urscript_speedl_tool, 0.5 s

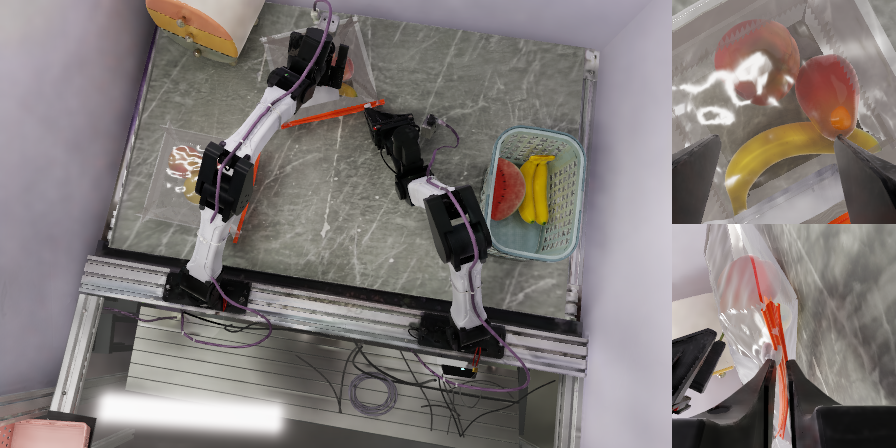R 91 1326 544, -24 34 91, 9 94 -33, 10. L -34 1270 641, 20 68 71, 96 0 -27, 82. Camera 1371, 0 98 20, 100 0 0

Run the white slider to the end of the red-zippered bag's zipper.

speedl(in_tool([-0.027, -0.002, 0.001, 0.00, 0.00, 0.00]), a=5) # right
rq_move(248) # right
speedl(in_tool([0.002, 0.000, 0.001, -0.01, 0.00, 0.01]), a=5) # left
rq_move(22) # left
